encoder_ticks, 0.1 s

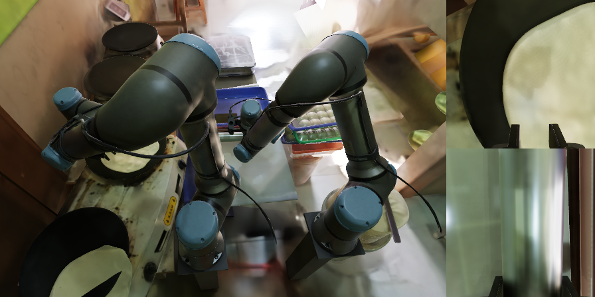R joints -48 -126 -122 -9 75 -45, 542 -11 41, 34 -3 -94, 94 -7 34, 48. L joints -29 -99 -119 -53 87 10, 365 569 208, 7 -3 -100, 76 -64 7, 28. Camera -260 182 1013, 60 -6 -80, -10 -99 0
1503,609,656,1946,2903,1537,48,1713,920,699,1444,3034,2166,28

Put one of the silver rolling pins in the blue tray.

1503,637,654,1924,2903,1537,7,1713,920,699,1444,3034,2166,28
